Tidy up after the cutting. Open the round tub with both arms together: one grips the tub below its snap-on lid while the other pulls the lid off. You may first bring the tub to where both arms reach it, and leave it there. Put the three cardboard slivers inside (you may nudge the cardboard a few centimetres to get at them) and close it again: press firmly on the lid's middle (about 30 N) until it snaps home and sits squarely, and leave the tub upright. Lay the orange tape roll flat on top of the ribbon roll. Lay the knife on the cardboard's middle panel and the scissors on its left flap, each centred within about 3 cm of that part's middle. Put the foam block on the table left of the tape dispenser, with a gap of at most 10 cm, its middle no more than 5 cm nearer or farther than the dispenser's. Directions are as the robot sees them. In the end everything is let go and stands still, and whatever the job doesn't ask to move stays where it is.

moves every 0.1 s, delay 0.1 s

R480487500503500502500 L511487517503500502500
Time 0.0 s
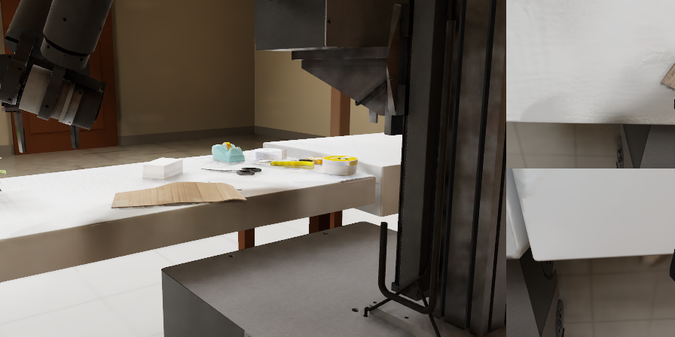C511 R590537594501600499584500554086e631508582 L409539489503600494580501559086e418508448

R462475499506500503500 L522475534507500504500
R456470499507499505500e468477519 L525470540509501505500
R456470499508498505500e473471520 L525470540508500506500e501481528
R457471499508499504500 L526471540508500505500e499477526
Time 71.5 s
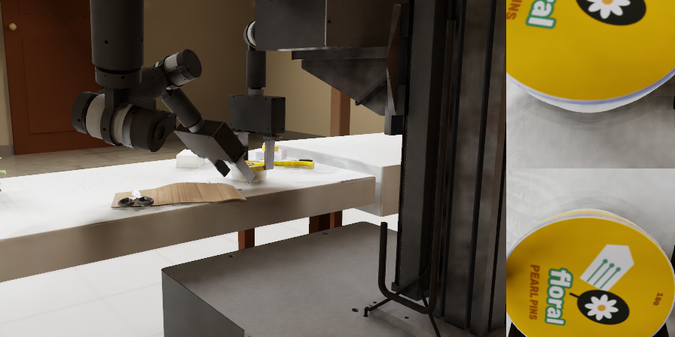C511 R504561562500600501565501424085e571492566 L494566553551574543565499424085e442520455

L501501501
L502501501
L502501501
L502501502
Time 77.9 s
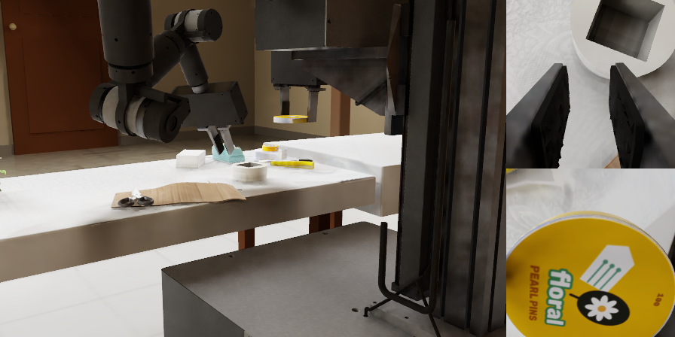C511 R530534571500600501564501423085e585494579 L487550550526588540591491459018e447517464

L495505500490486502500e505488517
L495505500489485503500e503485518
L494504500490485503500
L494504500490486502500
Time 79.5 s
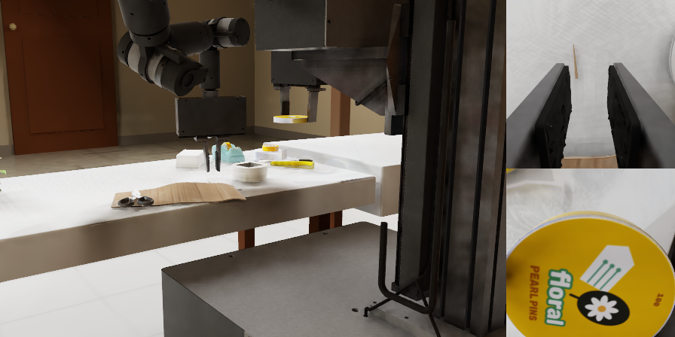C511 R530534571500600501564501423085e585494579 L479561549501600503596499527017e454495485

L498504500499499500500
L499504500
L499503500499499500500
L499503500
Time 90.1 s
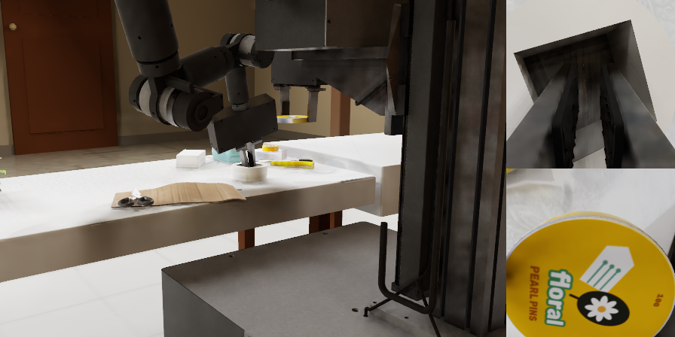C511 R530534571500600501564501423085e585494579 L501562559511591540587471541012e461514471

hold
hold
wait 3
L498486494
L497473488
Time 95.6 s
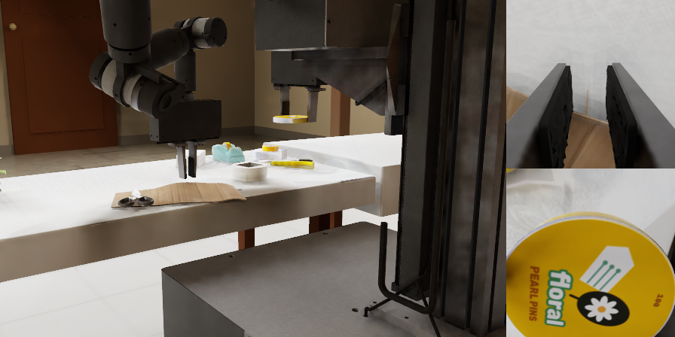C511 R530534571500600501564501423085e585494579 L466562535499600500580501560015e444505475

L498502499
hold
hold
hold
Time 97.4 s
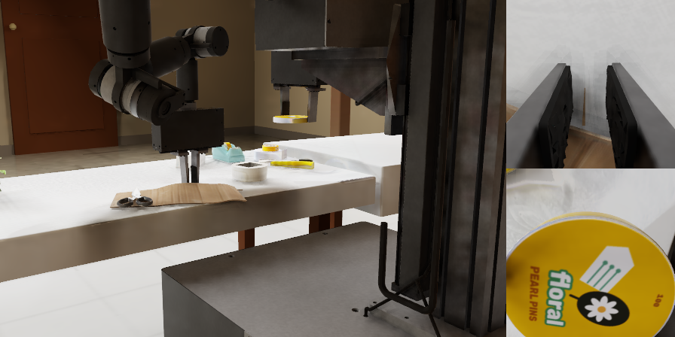C511 R530534571500600501564501423085e585494579 L468567533500600501580499560015e444508472

L502500497
L502500497
L501500498
L501500498
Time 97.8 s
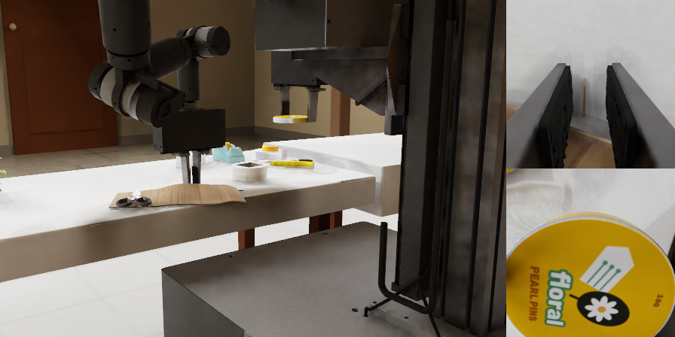C511 R530534571500600501564501423085e585494579 L469567532500600501580500560015e445509472

L501501498e506504498
L502501498e506504499
L502501499
L500502500
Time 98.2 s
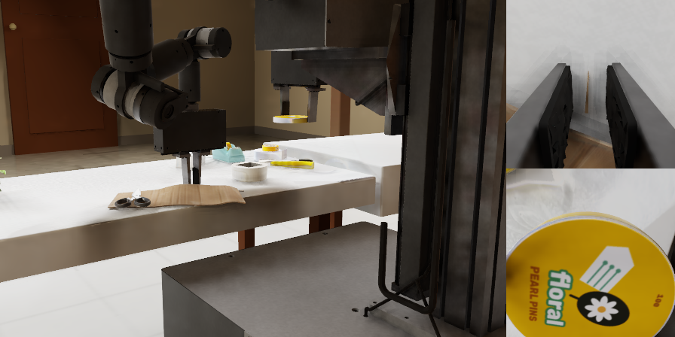C511 R530534571500600501564501423085e585494579 L469567531500600500580500560015e446510471

L499502500
L500502500
L500502500
L500502500
L500503500
hold
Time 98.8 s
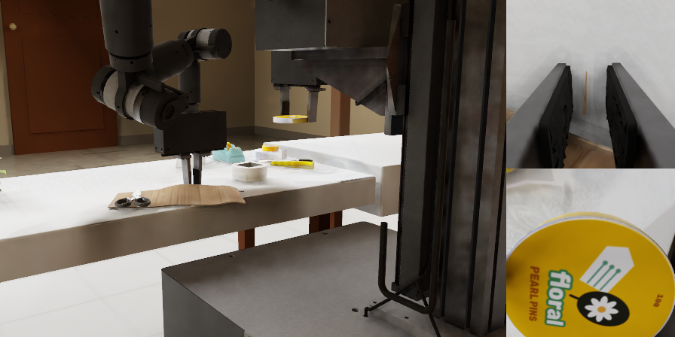C511 R530534571500600501564501423085e585494579 L470568531500600500580500560015e446510471

hold
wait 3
L500500500500500500495
L500500500500500500495
L500500500500500500495
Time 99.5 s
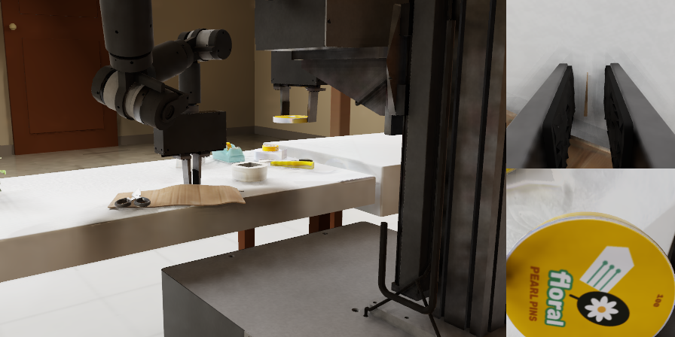C511 R530534571500600501564501423085e585494579 L469568531500600500580500560013e446511471

L500500500500500500495
L500500500500500500495
L501500500500500500495
hold
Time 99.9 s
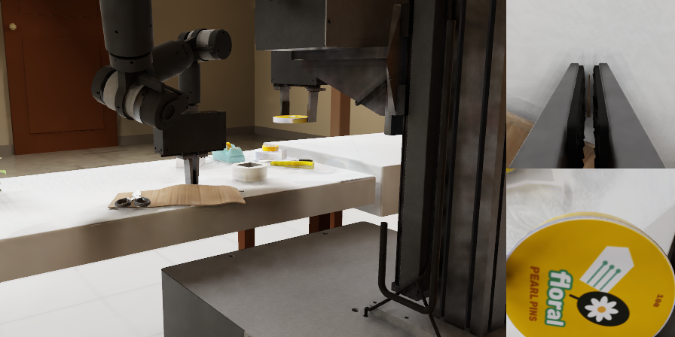C511 R530534571500600501564501423085e585494579 L469568531500600500580500560002e446511471

hold
hold
L500489500
L500478500
L512468510
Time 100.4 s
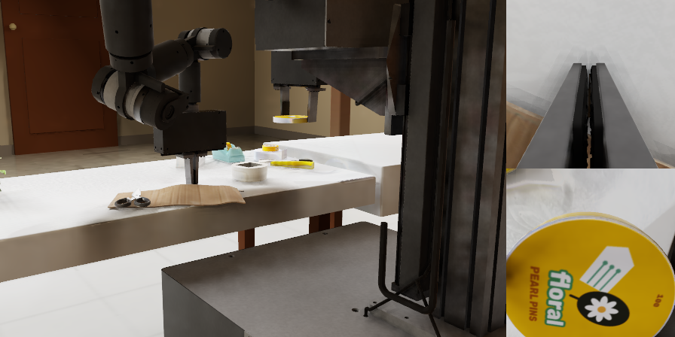C511 R530534571500600501564501423085e585494579 L469566530499600500580501560001e447510472

L524460522
L516476515
L504494504
hold
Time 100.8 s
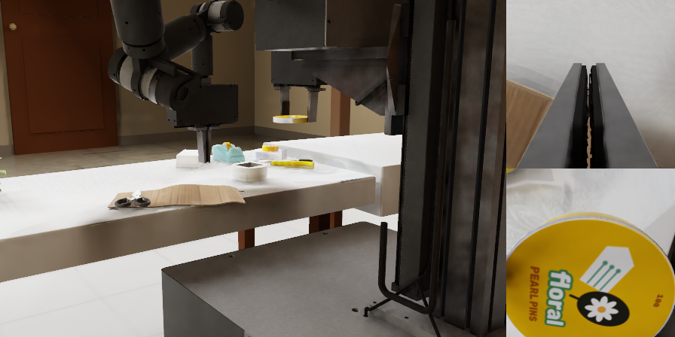C511 R530534571500600501564501423085e585494579 L476554537500600501581500559001e451503479

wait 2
L516487512505497498500
L533474525510495496500
L527482520508497496500
L514493510504498498500e498493505
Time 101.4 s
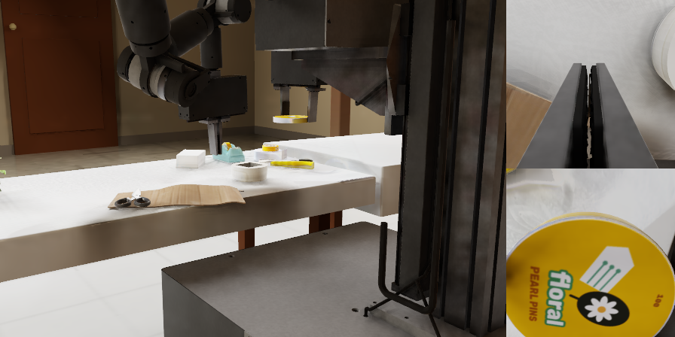C511 R530534571500600501564501423085e585494579 L484549542504600508577492563001e454502481

L510496508503498499500e495492504
L510496508503498499500
L508497506
L508500506504498498500
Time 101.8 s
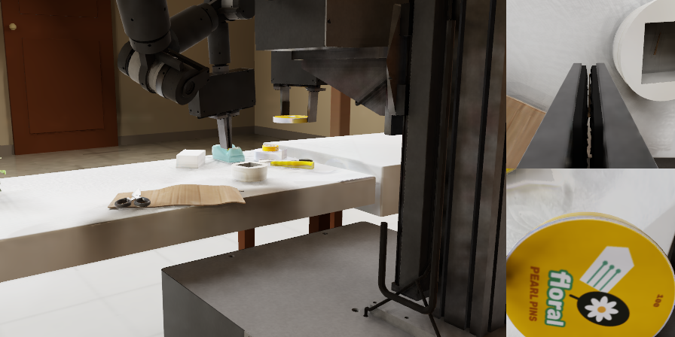C511 R530534571500600501564501423085e585494579 L488547545505599513575488565001e454500482

L510503508507497497500
L510505508507497497500e495508493
L510506508507496497500e495508493
L507504505505497498500
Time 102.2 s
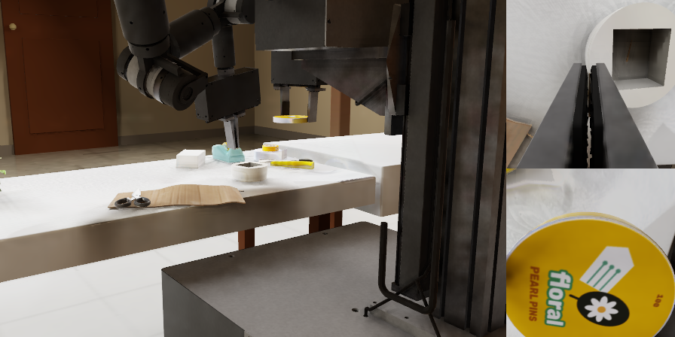C511 R530534571500600501564501423085e585494579 L492547549508597523571479567001e454502480

L507505505504498498500
L508508506505497498500
L509508506506497498500
L507507506505497498500
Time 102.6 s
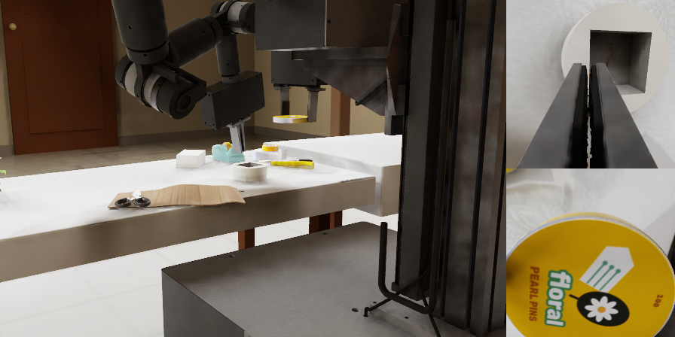C511 R530534571500600501564501423085e585494579 L496550552510595531568471568001e454506478

L507507505505497498500
L507507505505498498500
L507507505504498498500e510512490
L504504504503498499500e511510492
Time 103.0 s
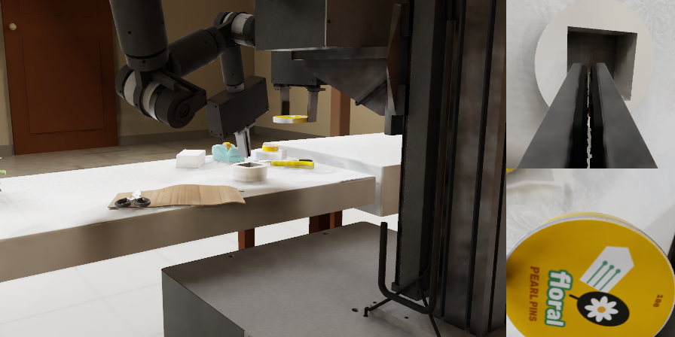C511 R530534571500600501564501423085e585494579 L499553554511592538564464568001e455510474

L503505502
L501507503
L501507503
L501506503
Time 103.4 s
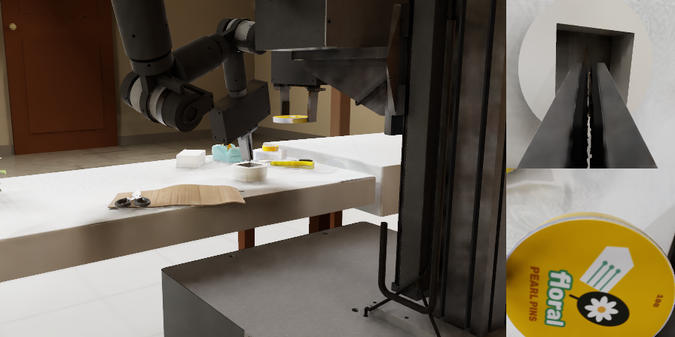C511 R530534571500600501564501423085e585494579 L500555556511591540562462568001e458512472

L501505503
L501505502e508504497
L501504502e508504497
L501504501
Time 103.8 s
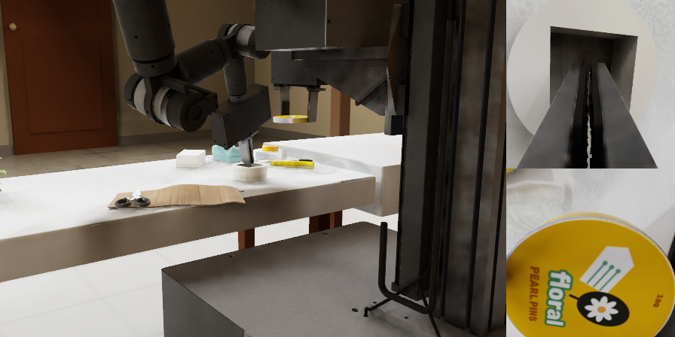C511 R530534571500600501564501423085e585494579 L500558557511591540563462568001e459513472

L500504501
L500503502
L501503502
L501503501
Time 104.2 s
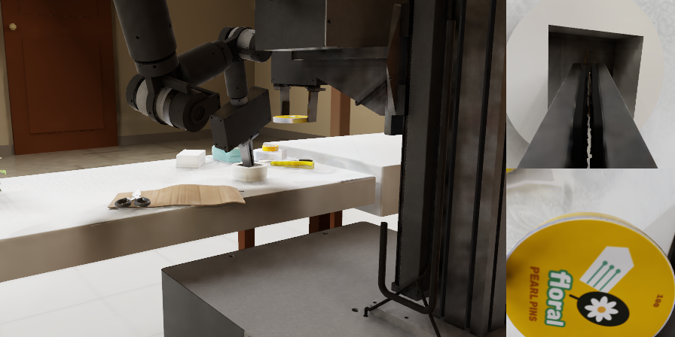C511 R530534571500600501564501423085e585494579 L500559557511591540562462568001e460513472

L500502501
L500502501
L501502501
L500502501
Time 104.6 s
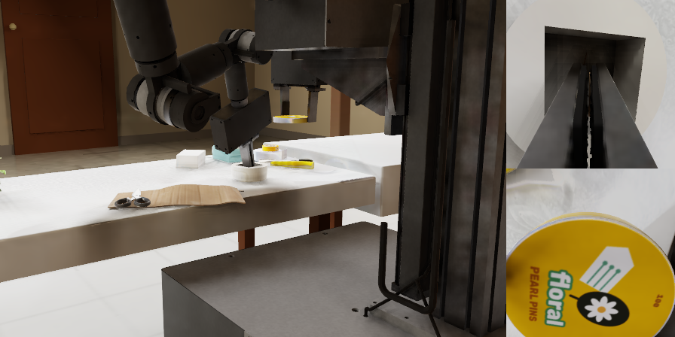C511 R530534571500600501564501423085e585494579 L501560558511591540562462568001e460513472

L500501501
L500502501e505502498
L500502501e506502498
L501502501
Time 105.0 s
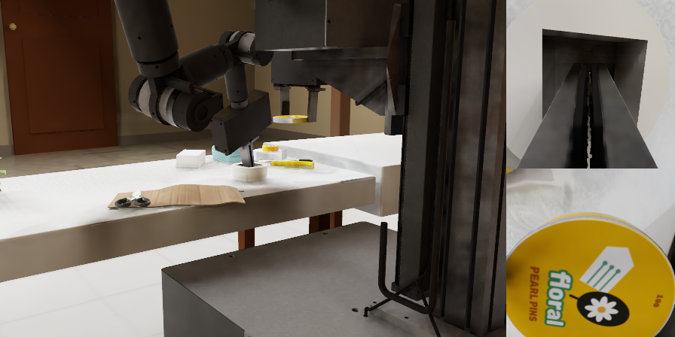C511 R530534571500600501564501423085e585494579 L501561558511591540563462568001e461514471

L501502501
L500502501
hold
hold
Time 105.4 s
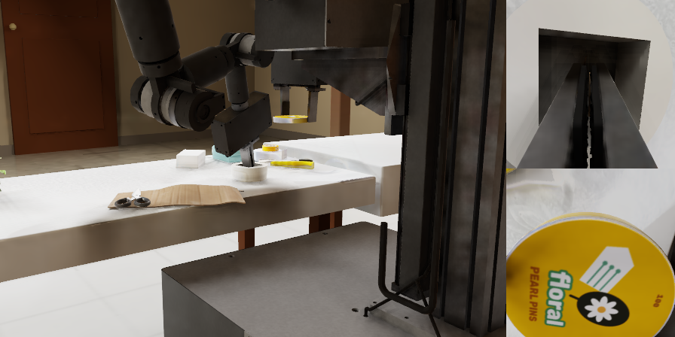C511 R530534571500600501564501423085e585494579 L501562559511591540562462568001e462514471

hold
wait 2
L500501500500500500515
L500501500500500500515
L500500500500500500505
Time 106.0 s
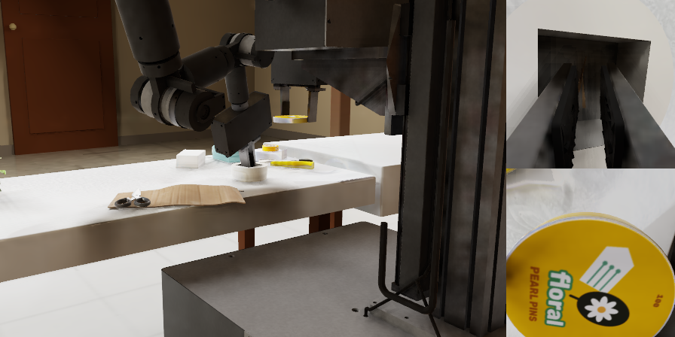C511 R530534571500600501564501423085e585494579 L501562559511591540562462568013e462514471

hold
hold
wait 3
L498486494
L497473488
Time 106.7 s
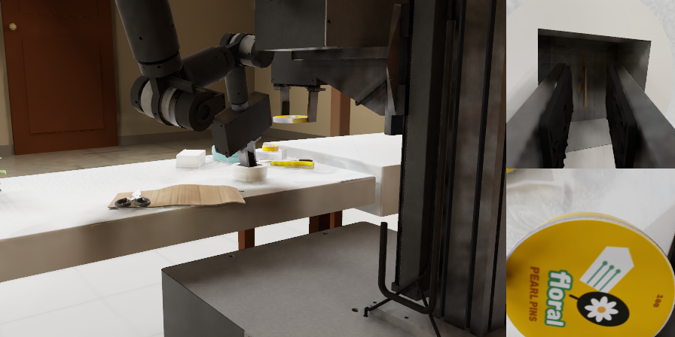C511 R530534571500600501564501423085e585494579 L501561558511591540562462568015e462514471

L496477489
L497483492
L498488490499499500500
L499493488498497499500
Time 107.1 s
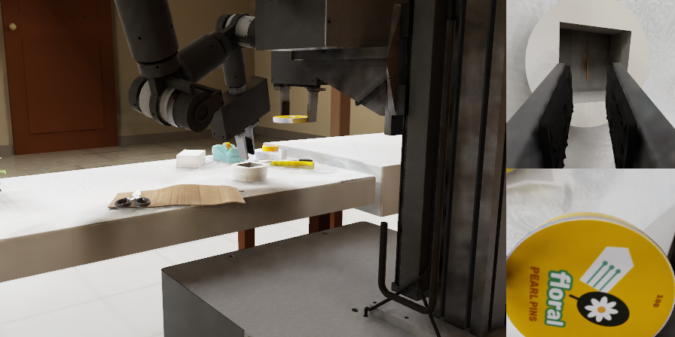C511 R530534571500600501564501423085e585494579 L499552554511591540562462568015e461514471

L499494488498497499500
L499494488498497500500
L500496490498497500500
L499500490494493499500e501496505
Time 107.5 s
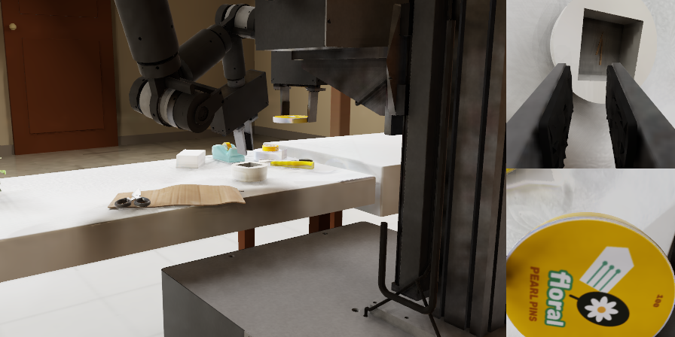C511 R530534571500600501564501423085e585494579 L499549549510592538559464572015e462514471

L499502488491487498500e504493508
L499504488490486498500
L499506488490486498500
L500504492494492499500
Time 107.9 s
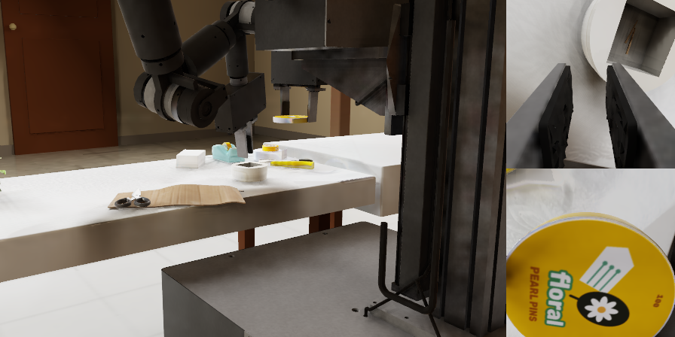C511 R530534571500600501564501423085e585494579 L499551544507596527543473586015e463512473

L500504493494492498500
L499506489491487498500
L499503492494492499500
L499503493494492499500
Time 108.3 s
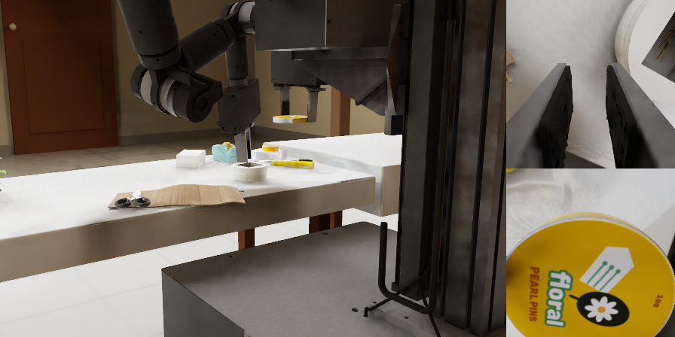C511 R530534571500600501564501423085e585494579 L498553540506598517528482594015e461508476

L500505491491488498500
L500504493494492499500
L499504493495493499500
L499505492493491498500
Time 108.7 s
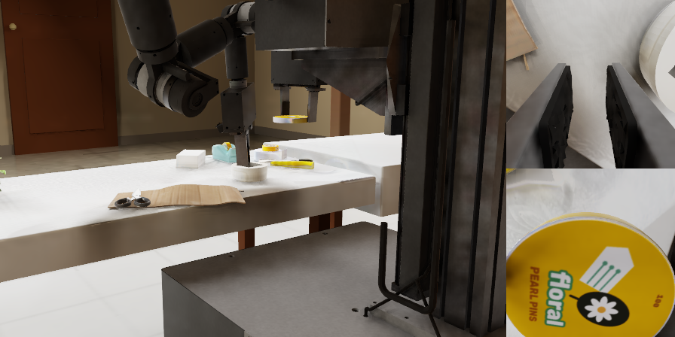C511 R530534571500600501564501423085e585494579 L498555537506600508515491598015e459505479

L500504492493491498500
L500502496496494499500
L500503497
L500504496
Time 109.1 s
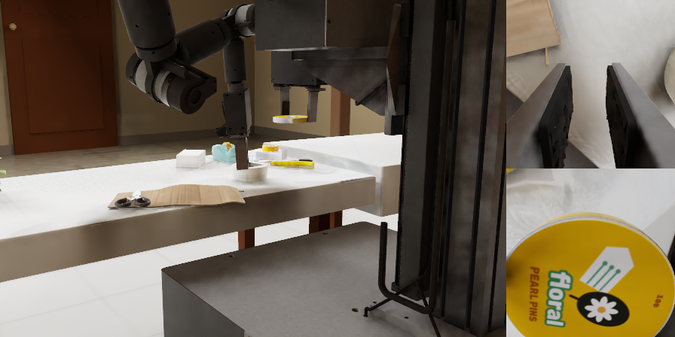C511 R530534571500600501564501423085e585494579 L497557534507600501505499600015e458504480

L499505496
L499504496
L500504496
L500504497
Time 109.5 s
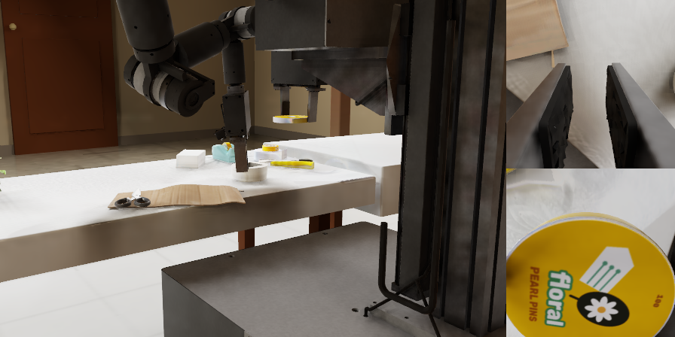C511 R530534571500600501564501423085e585494579 L497558532507600501505499600015e458505479

L500503498499499500500
L500503498
L500502498
L500502498
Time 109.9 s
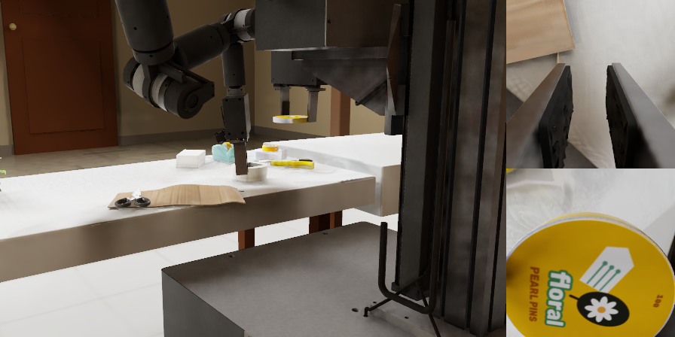C511 R530534571500600501564501423085e585494579 L497559531507600500504500600015e457506478

L499502498
L499502498
L500502498
L500502498e505504497
